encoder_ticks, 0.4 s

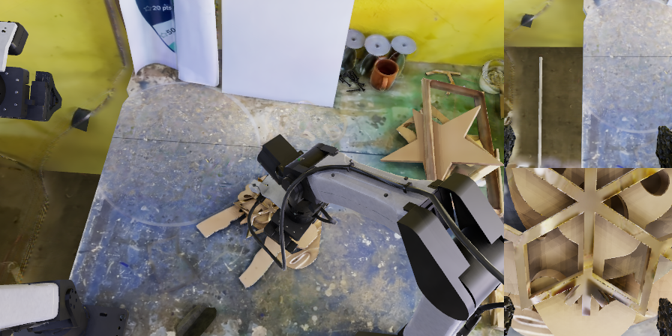R joints 44 104 64 -49 0 -14, 226 -93 36, 1 1 -100, 84 -55 0, 94. L joints 11 77 100 -83 7 10, 279 347 331, 51 -2 -86, -1 -100 1, 94. Camera -79 -32 834, 47 4 -88, 9 -100 0
2546,3228,2779,1485,2043,1893,94,2175,2919,3184,1102,2128,2157,94

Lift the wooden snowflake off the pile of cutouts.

2547,3252,2801,1480,2043,1906,94,2175,2919,3184,1102,2128,2157,94
